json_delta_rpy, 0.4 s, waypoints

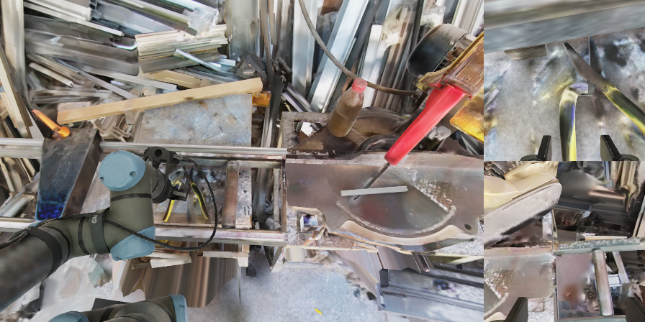R 373 -687 422, 48 1 -88, 0 -100 -1, 88. L 366 254 37, 26 -3 -97, -10 -99 0, 48. Camera 91 3 763, 49 8 -87, 11 -99 -2

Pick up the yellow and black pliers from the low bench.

{"right": {"position": {"x": 0.0, "y": 0.0, "z": 0.1}}, "left": {"position": {"x": 1.9, "y": 4.3, "z": -20.4}, "rotation": {"roll": 0.0, "pitch": 0.1, "yaw": -0.1}}}
